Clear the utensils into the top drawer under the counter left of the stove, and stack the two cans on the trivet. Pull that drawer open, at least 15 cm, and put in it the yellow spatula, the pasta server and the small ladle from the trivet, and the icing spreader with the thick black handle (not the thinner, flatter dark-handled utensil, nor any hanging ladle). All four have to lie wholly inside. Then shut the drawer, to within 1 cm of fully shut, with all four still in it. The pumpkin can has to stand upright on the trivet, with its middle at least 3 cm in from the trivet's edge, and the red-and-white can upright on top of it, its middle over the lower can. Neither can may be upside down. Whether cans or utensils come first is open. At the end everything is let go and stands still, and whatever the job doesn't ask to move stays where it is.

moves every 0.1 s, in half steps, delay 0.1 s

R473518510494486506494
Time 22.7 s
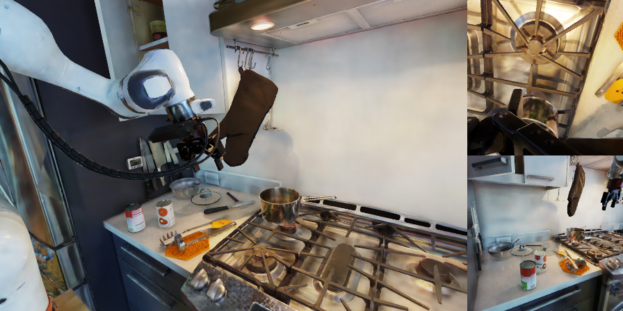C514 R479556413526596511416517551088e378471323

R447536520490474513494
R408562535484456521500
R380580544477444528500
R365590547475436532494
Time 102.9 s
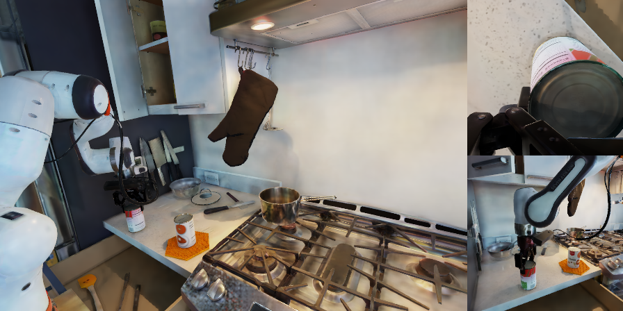C514 R376621489500600499400500492075e395491391

R498422496
R495440493
R492454491
R490462490
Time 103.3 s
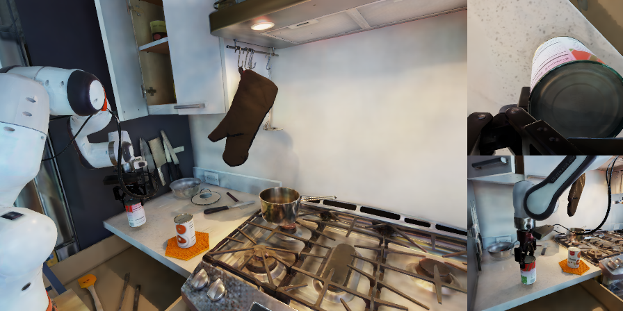C514 R377616490501600500400501493075e395489389

R490464490
R493466492
R498472492
R502484492
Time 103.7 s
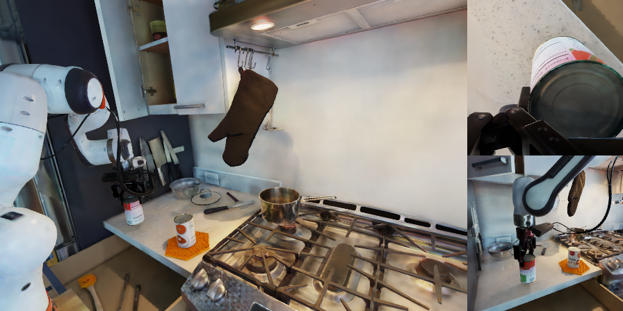C514 R375612489500600500400500492075e394488387

R503496490
R502506492
R500508496
R499506502
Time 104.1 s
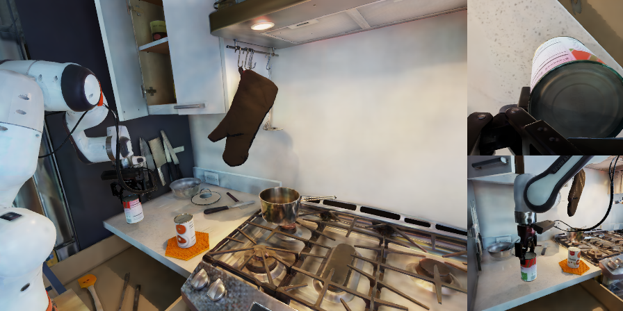C514 R376611488500600499400500492075e394486385

R499502506
R498500508
R498500508
R498500508
R498500508
R498502508
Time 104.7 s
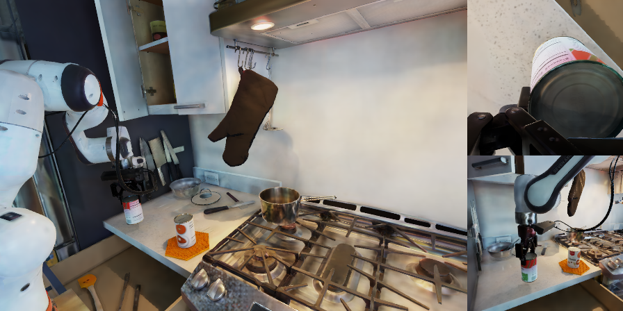C514 R376611488500600499400500491075e394486385

R499502506
R500502504
R500502504
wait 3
R518488492500504500490
R539472481500508500490
R573446461500514500490
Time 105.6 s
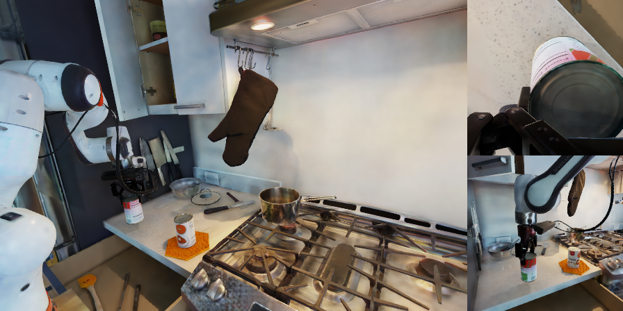C514 R376611488499600500400499492075e395486385

R601422440500518500490
R622402416499520497490
R634390399498522496490
R639394386496522495490
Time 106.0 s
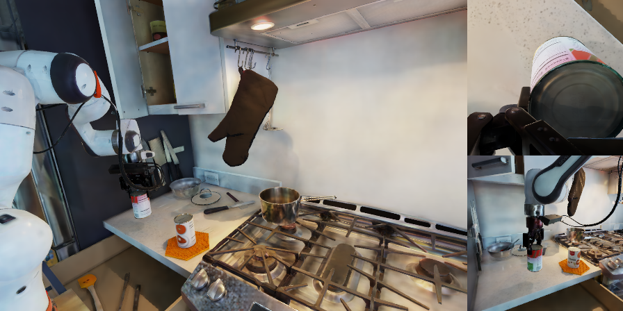C514 R390602485498600502400498502075e396482378

R640404380496522495490
R644426377497522498490
R647444377497522498490
R646466378496524500490
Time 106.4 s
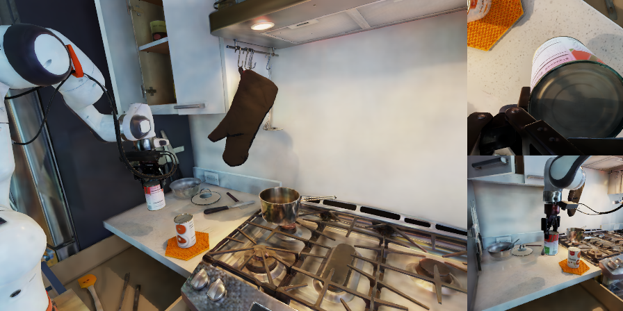C514 R412589473499600502401499514075e395474364

R644480382496522500490
R622490395497520501490
R604494407497516501490
R570498430497512501490
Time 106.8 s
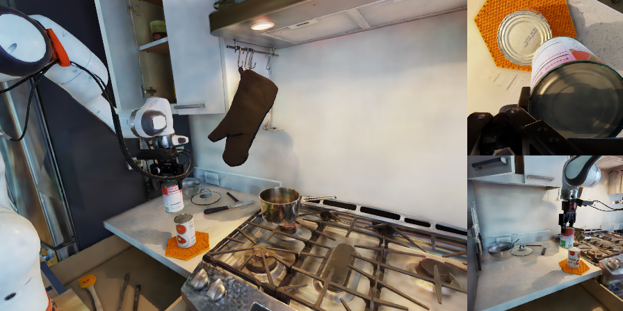C514 R434586459500600501403500525075e395472356

R546502448499506502490
R519500467
R504498477
R497494485
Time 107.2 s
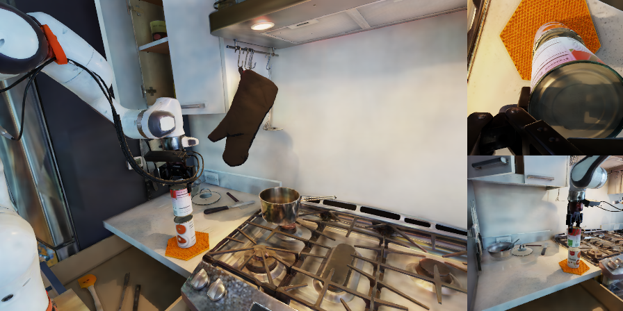C514 R443587453499600500404499529075e396472354

R496494486
R496492486
R496492486
R498494487
R499494490
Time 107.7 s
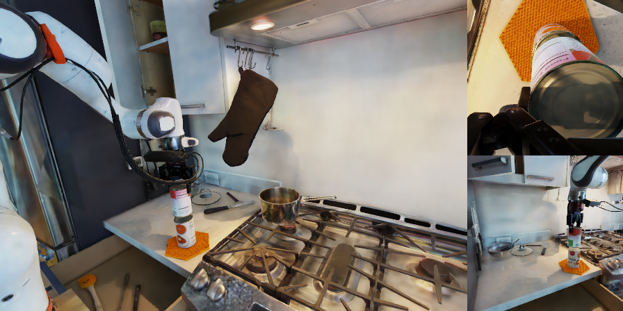C514 R442587452499600500404499529075e396471353

R501498494
hold
hold
R500502504
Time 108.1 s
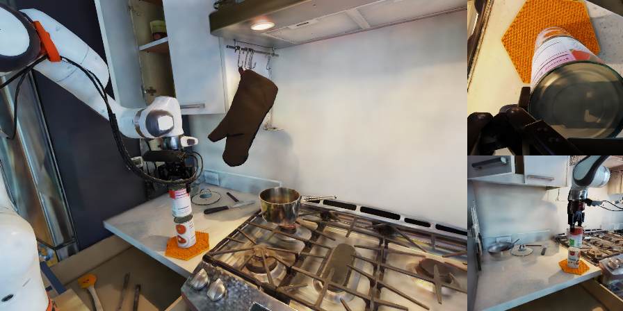C514 R442586450499600500404499529075e395471352

R500502504
R500502504
R500502504
R501502503
R502502504
R502502504
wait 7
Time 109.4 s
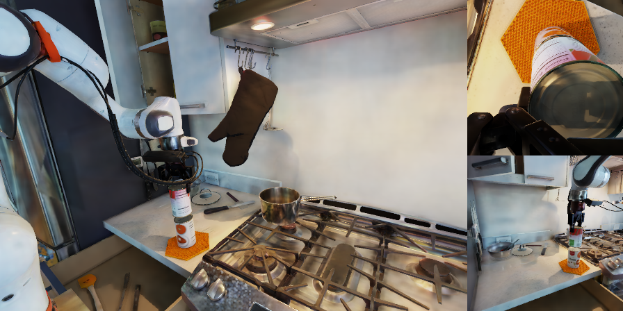C514 R442587451499600500404499529075e395471352

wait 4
R501506503
R499514502
R499522502
R499530502
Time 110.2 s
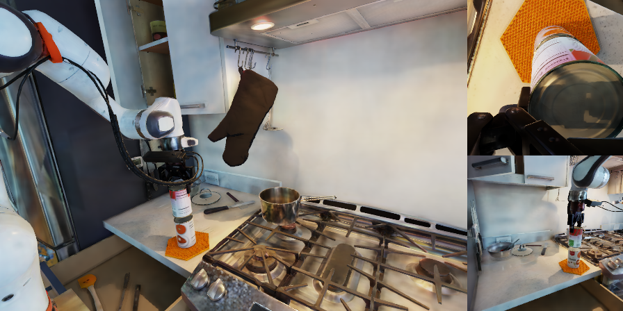C514 R442587451499600500404499529075e395471353

R500528500
R501526498
R500518496
R499510495
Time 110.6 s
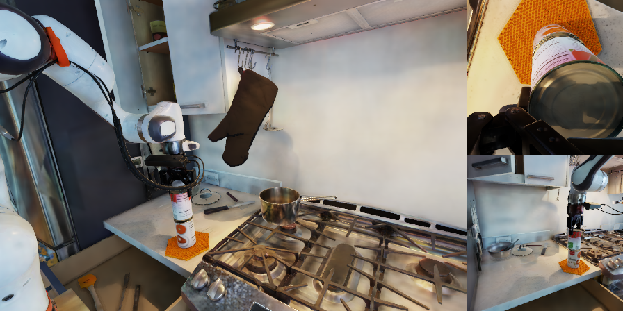C514 R442591452499600500404499529075e397472355

R500504493
R500502493
R500500493
R500500493
R500500493
R500500493
R500500493
R500500493
R500500493
R500500493
R500500493
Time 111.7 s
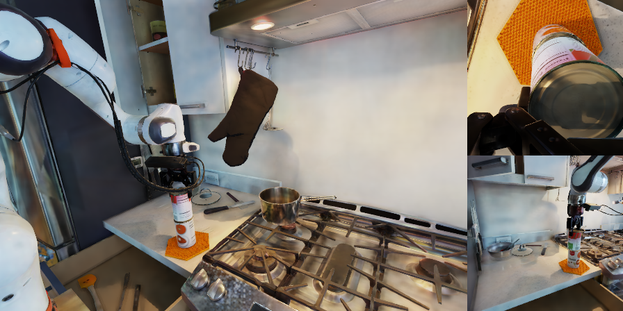C514 R442592452499600501404499529075e397472355

R499500495
R500500496
hold
hold
